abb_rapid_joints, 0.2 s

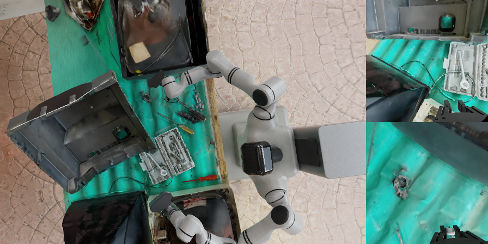R joints 35 88 -105 -65 -127 -87 249, 359 -332 54, 3 -1 -100, -81 -59 -1, 19. L joints -53 -85 100 83 120 89 -158, 467 158 220, 36 -22 -91, -84 -50 -21, 21. Camera 319 -102 1511, 0 -6 -100, -99 13 -1
T_ROB_R: MoveAbsJ [35.3,88.5,-104.5,-65.0,-126.7,-86.9,248.5], vmax, fine, tool0;
T_ROB_R: g_MoveTo 19.5;
T_ROB_L: MoveAbsJ [-53.3,-84.8,99.6,83.1,120.5,88.7,-158.4], vmax, fine, tool0;
T_ROB_L: g_MoveTo 20.6;

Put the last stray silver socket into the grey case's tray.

T_ROB_R: MoveAbsJ [34.7,88.3,-106.6,-73.6,-127.2,-88.7,248.1], vmax, fine, tool0;
T_ROB_R: g_MoveTo 0.0;
T_ROB_L: g_MoveTo 19.6;
